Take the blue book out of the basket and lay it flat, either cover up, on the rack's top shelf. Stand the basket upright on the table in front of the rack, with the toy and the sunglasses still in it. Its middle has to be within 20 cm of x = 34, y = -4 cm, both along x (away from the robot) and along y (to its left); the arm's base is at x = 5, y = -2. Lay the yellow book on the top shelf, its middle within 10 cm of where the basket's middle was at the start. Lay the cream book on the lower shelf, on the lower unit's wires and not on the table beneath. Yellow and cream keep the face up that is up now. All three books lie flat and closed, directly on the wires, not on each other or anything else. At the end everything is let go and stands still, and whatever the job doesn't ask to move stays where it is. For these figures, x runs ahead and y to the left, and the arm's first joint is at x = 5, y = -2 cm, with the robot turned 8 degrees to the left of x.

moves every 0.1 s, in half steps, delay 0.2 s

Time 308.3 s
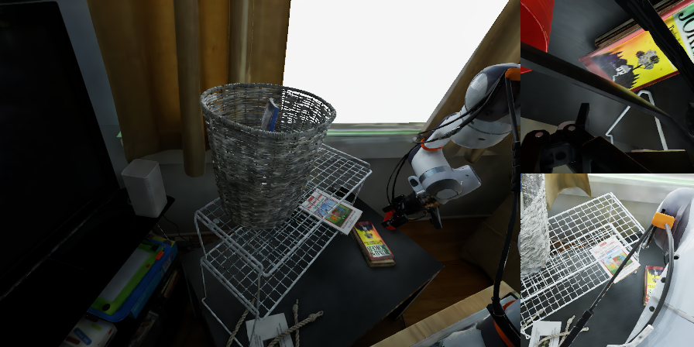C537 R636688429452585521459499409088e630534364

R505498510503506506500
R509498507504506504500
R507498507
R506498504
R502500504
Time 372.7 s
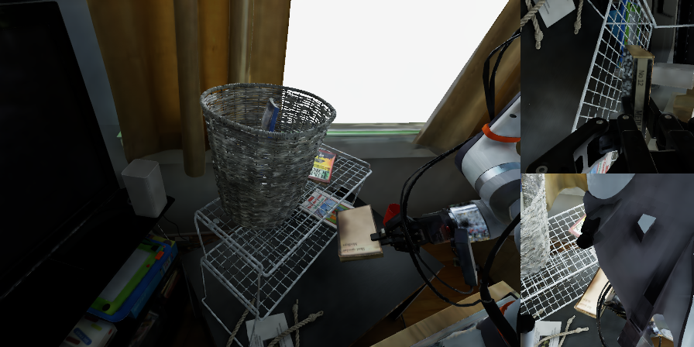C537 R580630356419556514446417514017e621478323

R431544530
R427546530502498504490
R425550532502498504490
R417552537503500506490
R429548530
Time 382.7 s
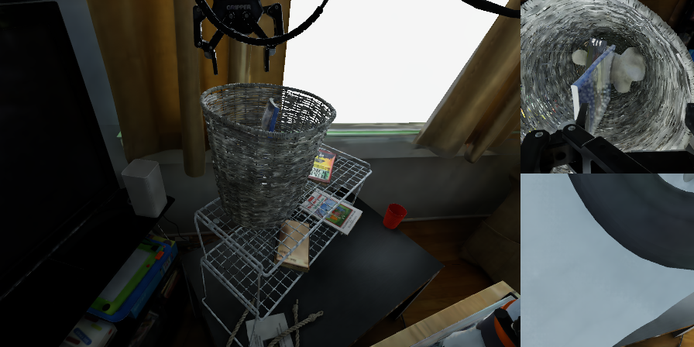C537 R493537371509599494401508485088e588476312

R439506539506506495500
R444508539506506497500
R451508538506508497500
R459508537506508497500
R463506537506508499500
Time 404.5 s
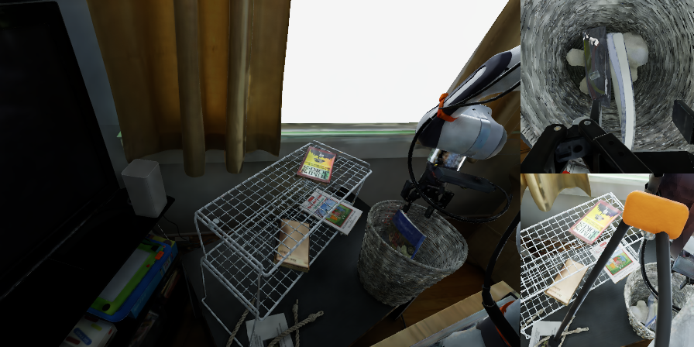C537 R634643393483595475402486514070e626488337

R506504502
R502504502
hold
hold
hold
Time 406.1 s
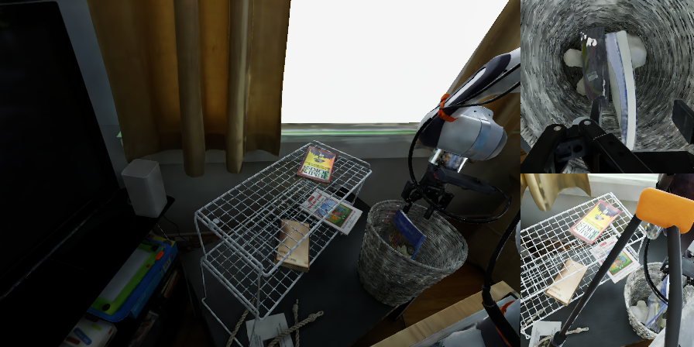C537 R634646392480594473402482513070e627491340

R499576494502490498500
R502558498502492496460
R508540505502494496460
R509522509504496496460
R511512511504496496460
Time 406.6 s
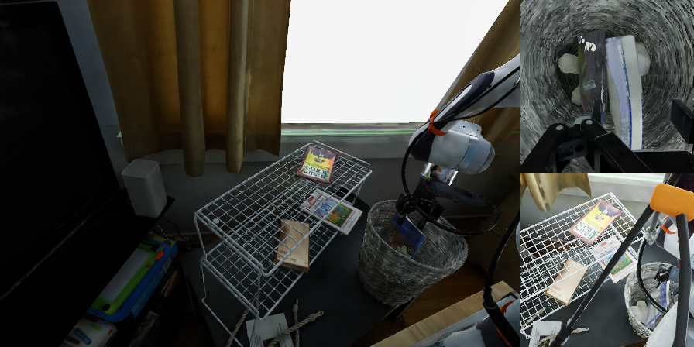C537 R632656389480594472402482509057e628495344

R513508509504496496460
R511508509504496496464
R512508505502498496474
R510508501500498496484
R508508501500498496488
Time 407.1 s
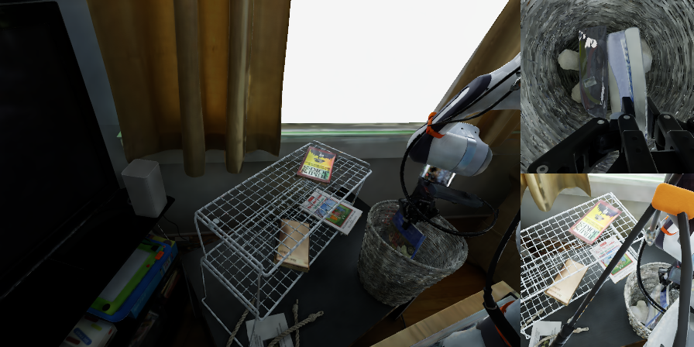C537 R632656390480594473402482508014e629496345

R508508501500498496488
R508506501500500496488
R506506501
R506506501
R504504500
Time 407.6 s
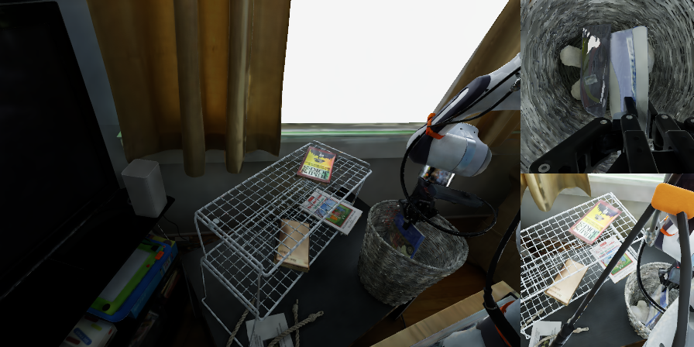C537 R633657391482594473402483506012e628496345

R504504500
R503496490506502499490
R502488480512502499490
R501478470518502500490
R499468462522502500490
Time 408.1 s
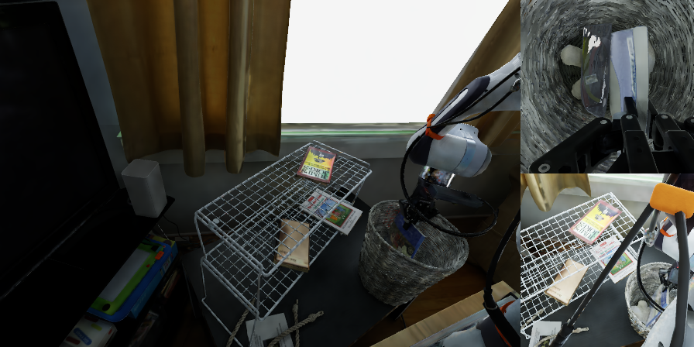C537 R633657391482595474402483506012e628496345

R489432463520500500490
R481396466514496497490
R470360473508494495490
R459330481505492492490
R460356479502494494490
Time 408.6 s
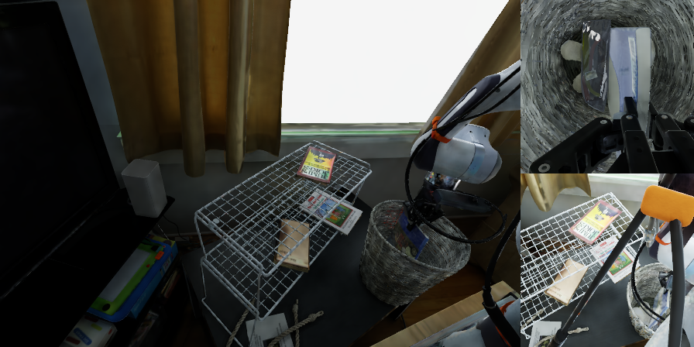C537 R634653388486598483401487505012e627491340

R456350472499496492490
R459348464497496492490
R461338463495494490490
R459326464495494488490
R467362463495496492490
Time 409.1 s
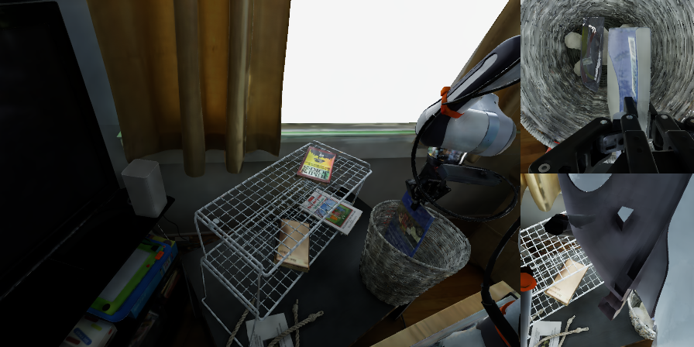C537 R629629391494599486400494500012e617478322

R465362463495496490490
R465362461495496490490
R471394461495498492490
R475422466496498496490
R483452466
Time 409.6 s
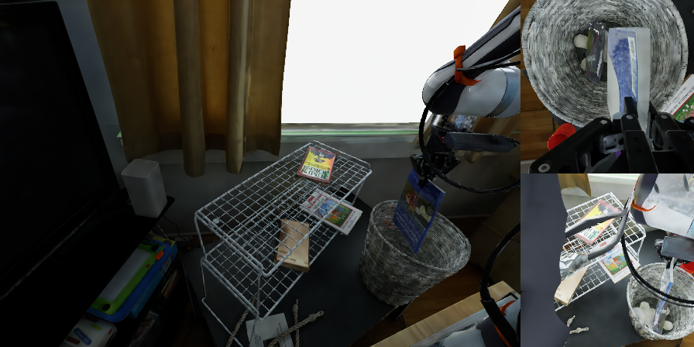C537 R625607391501599486400501497012e612471307

R487474465494500499490
R489482465492500499490
R489482465492500499490
R490480471
R494482481
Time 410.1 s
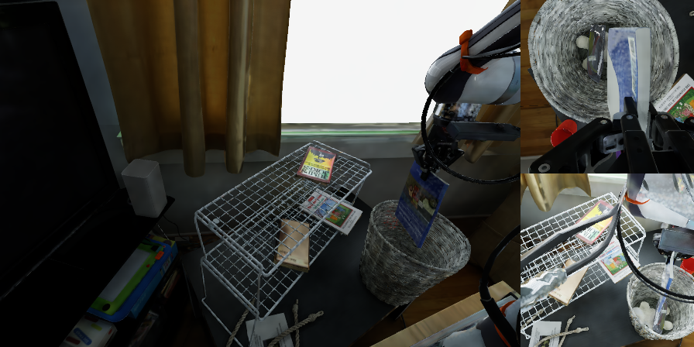C537 R623603389502599485400502497012e610470301

R499488488
R502494494
hold
R502504502
R500506504
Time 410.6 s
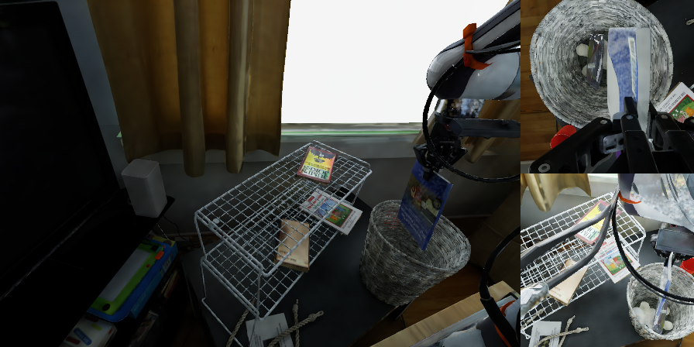C537 R623600386503599484400503497012e609469297

R498504506
R498504506
R498504506
R498504506
R498504506
R498504506
R499502506
R499500508
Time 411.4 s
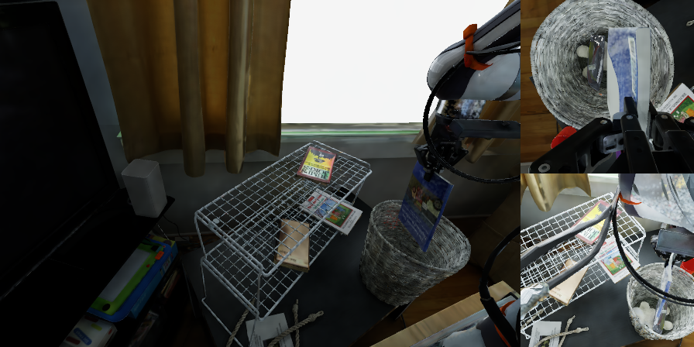C537 R623601386503599484400503497012e609469297

R499500508
R499498506
hold
hold
hold
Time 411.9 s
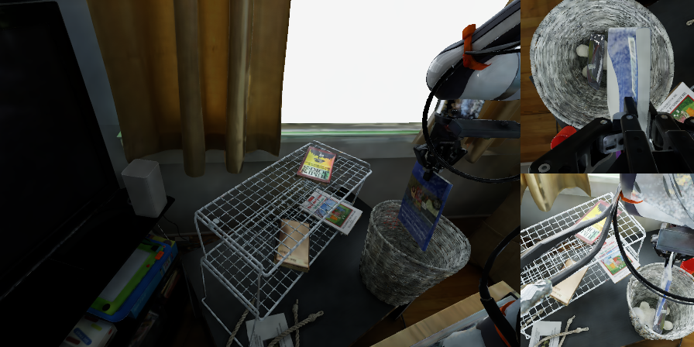C537 R623601387503599484400503497012e609469298

hold
R484460497502516504490
R470420493503530508490
R455384484505538514490
R446360473505540516490
R433354456504530524490
R422360443503522532490
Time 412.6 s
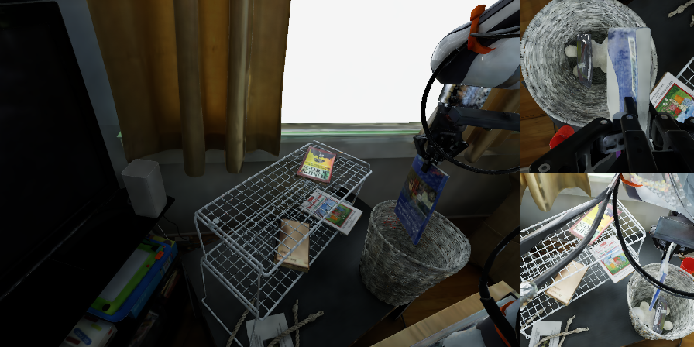C537 R618593388495599485400496508012e608469293

R415368435505512539490
R411376432504506545490
R407388434506500547490
R403400436508498549490
R401428441508498547490
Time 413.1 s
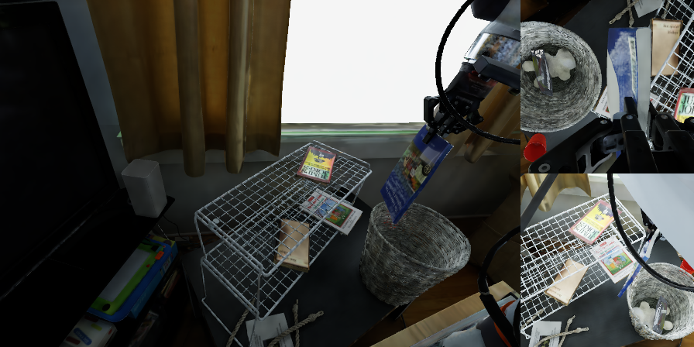C537 R602566380469595490406471520012e605470273

R400450445508498545490
R422476453505498535490
R421496457505500533490
R417510461507500535490
R427512466507500531490
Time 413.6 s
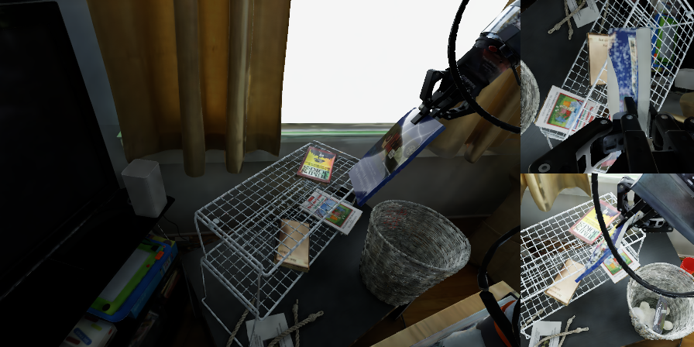C537 R587556375448585495415449517012e605472263

R426528474509502531490
R425538480510504529490
R423546481510506529490
R421554483510504529490
R421560483510504529490
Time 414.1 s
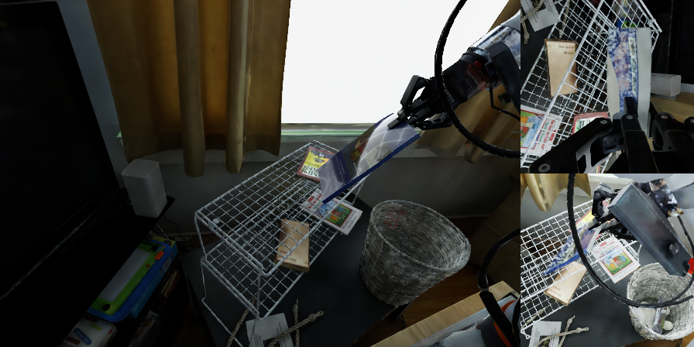C537 R573559372432574498427433515012e607474259

R419562485510504529490
R443550489506504521490
R443554489504504518490
R436554493506504521490
R424560492508504525490
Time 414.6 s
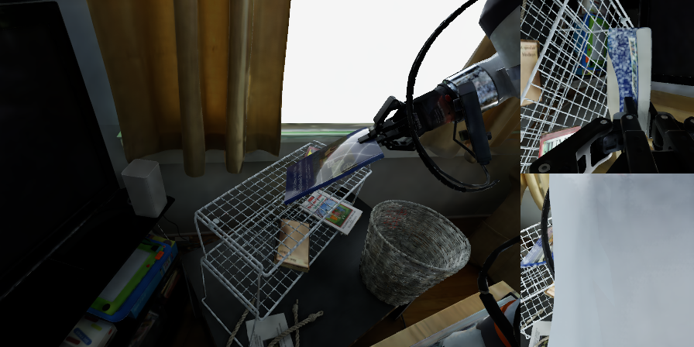C537 R559567370421561504440421512012e610473261

R443554489504502518490
R443560489503500516490
R438560493504502518490
R426564494506502523490
R443556491505502516490
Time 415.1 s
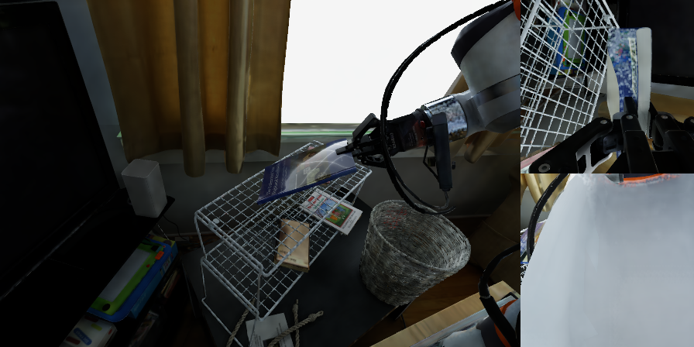C537 R547575370412547509454412508012e611470272

R443564489503500516490
R441566491504500518490
R434564492504500522490
R445552491502498518490
R460554495501498516490
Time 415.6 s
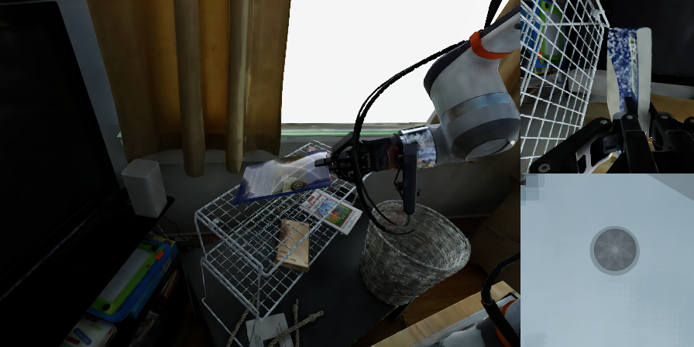C537 R536585370407535513465406504012e608469287

R474550496499498514490
R482546496499498512490
R486542495499498512490
R490534495499498510490
R494528498499500510490
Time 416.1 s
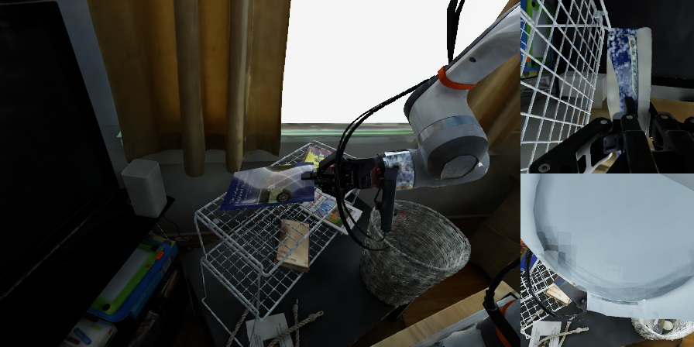C537 R531594369405529513471404503012e605471303

R496522498499500510490
R498520496499500510490
R498518496499500510490
R501518494499500508490
R501512494497500508490
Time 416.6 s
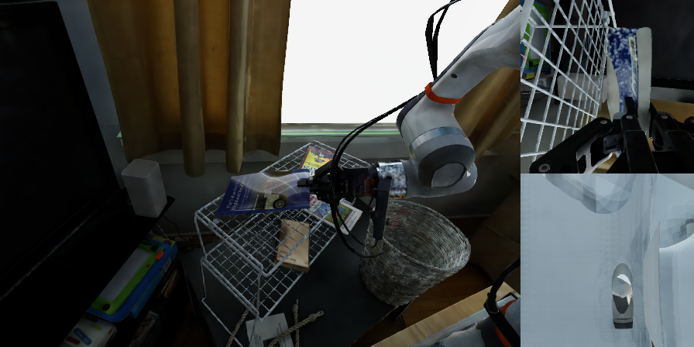C537 R530598369404526512474403502012e603473311

R501506494498500506490
R501500494498500506490
R503498492
R503498492
R503498490
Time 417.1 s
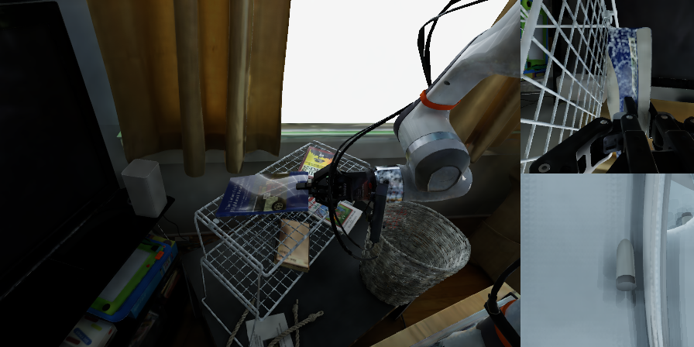C537 R529600370404524512476403502012e602474316

R503498490
R503498490
R503498490
R503498492
R501498494
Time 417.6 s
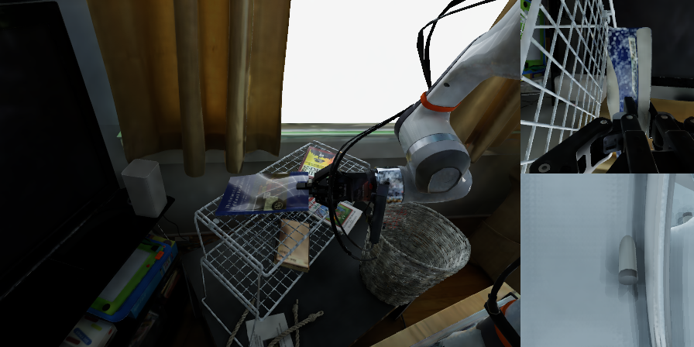C537 R530600370403523513478403503012e602475317

R500498496
R500498496
hold
hold
hold
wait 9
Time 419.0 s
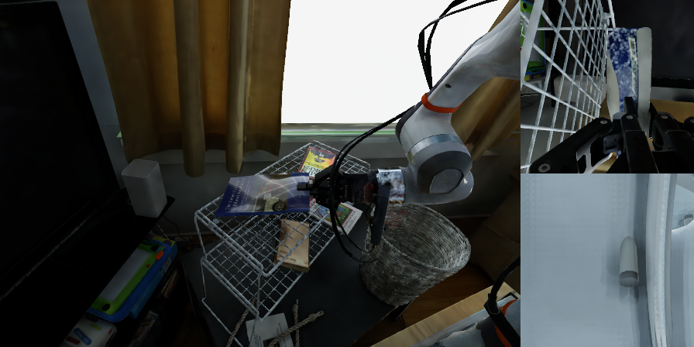C537 R530600369403522512478403503012e602474316

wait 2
R500502502500500500540
R500502502500500500540
R500502502500500500540
R500502502500500500540
R500502502500500500540
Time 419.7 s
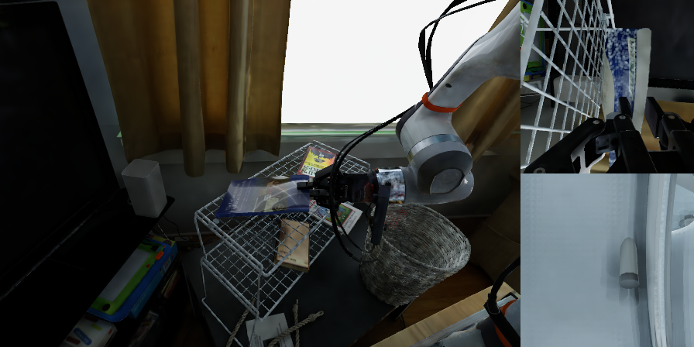C537 R530600369403522512478403503027e602474316

R500502502500500500540
R500502502500500500537
R500502502500500500528
R500502502500500500518
R500502502500500500508
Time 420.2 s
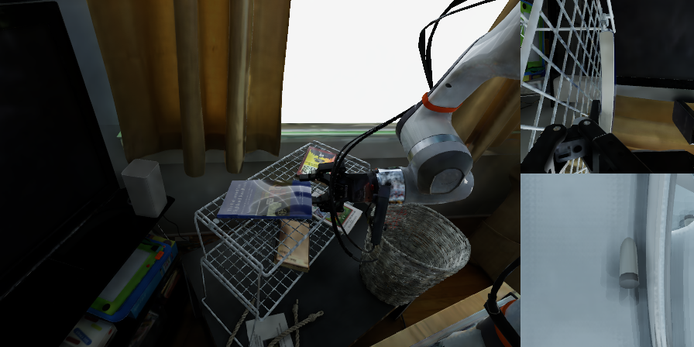C537 R530600369403522512478402503080e602474316

hold
hold
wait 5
R494510501497500484500
R490518501495500467500
R484524501494500453500
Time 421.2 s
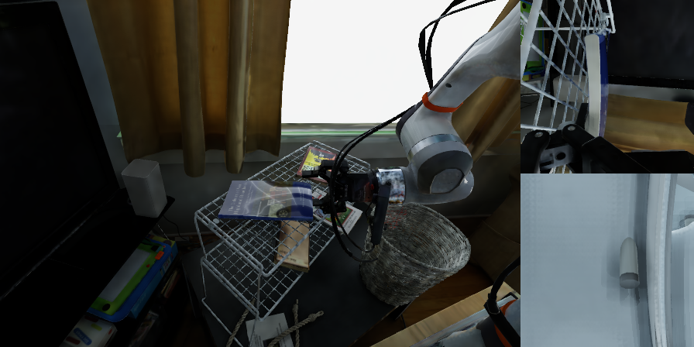C537 R530600369403523512478403503088e602474315

R476516500493500445500
R474508500493502443500
R476506500493504443500
R494502498494506453500
R513502493493506463500
